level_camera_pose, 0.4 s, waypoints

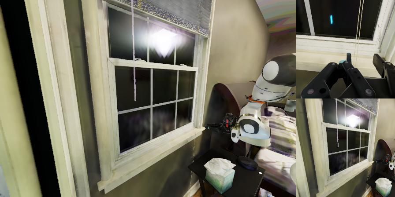R 503 402 814, -62 23 75, 76 -2 64, 49. Camera 706, 0 20 98, 100 0 0
R626600453438523575576498564049

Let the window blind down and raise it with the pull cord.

R626602456439523576578501563049
